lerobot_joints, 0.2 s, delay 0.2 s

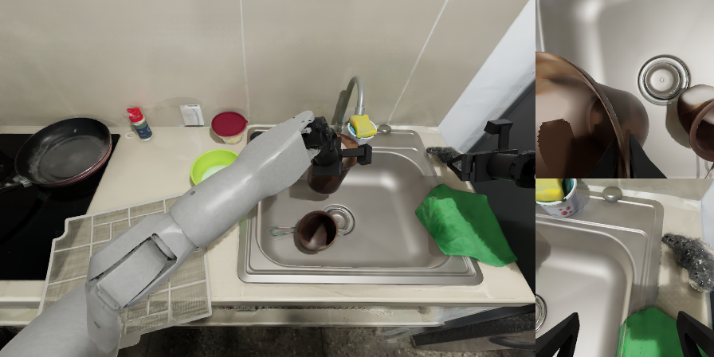R joints -28 -82 49 104 -86 -26 -12, 601 -462 177, 71 11 -70, 16 -99 0, 74. L joints 43 16 -55 -87 -25 36 67, 604 -132 133, 19 -46 -87, -94 15 -29, 8. Torso joints -96. Base. Head 0 54. Camera 160 60 712, 58 -1 -81, 0 -100 1
{"right_j1.pos": -28.3, "right_j2.pos": -82.0, "right_j3.pos": 48.9, "right_j4.pos": 103.8, "right_j5.pos": -86.5, "right_j6.pos": -25.7, "right_j7.pos": -12.3, "right_grip.pos": 82, "left_j1.pos": 42.6, "left_j2.pos": 16.2, "left_j3.pos": -55.1, "left_j4.pos": -86.9, "left_j5.pos": -25.3, "left_j6.pos": 35.8, "left_j7.pos": 67.0, "left_grip.pos": 9, "t1.pos": -96.1, "forward.pos": 0.0, "left.pos": 0.0, "turn_left.pos": 0.0, "pan.pos": 0.0, "tilt.pos": 54.1}

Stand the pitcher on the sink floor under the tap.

{"right_j1.pos": -28.3, "right_j2.pos": -82.0, "right_j3.pos": 48.9, "right_j4.pos": 103.8, "right_j5.pos": -86.5, "right_j6.pos": -25.7, "right_j7.pos": -12.3, "right_grip.pos": 83, "left_j1.pos": 41.4, "left_j2.pos": 10.8, "left_j3.pos": -55.4, "left_j4.pos": -81.7, "left_j5.pos": -28.1, "left_j6.pos": 35.4, "left_j7.pos": 65.1, "left_grip.pos": 1, "t1.pos": -96.1, "forward.pos": 0.0, "left.pos": 0.0, "turn_left.pos": 0.0, "pan.pos": 0.0, "tilt.pos": 54.0}
